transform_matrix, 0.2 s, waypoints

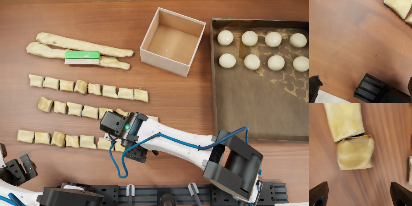R 158 72 61, -2 -1 -100, 95 -32 -1, 68. L 68 432 127, 17 8 -98, 50 -87 2, 94. Camera 38 27 919, 29 0 -96, -2 -100 -1
right matrix: 0.322 0.947 -0.017 0.158 0.947 -0.322 -0.010 0.072 -0.015 -0.013 -1.000 0.061; gripper: 0.068
left matrix: 0.852 0.496 0.167 0.068 0.490 -0.868 0.077 0.432 0.183 0.016 -0.983 0.127; gripper: 0.094

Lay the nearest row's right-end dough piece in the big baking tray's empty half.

right matrix: 0.330 0.944 -0.003 0.156 0.944 -0.330 0.000 0.085 -0.001 -0.003 -1.000 0.058
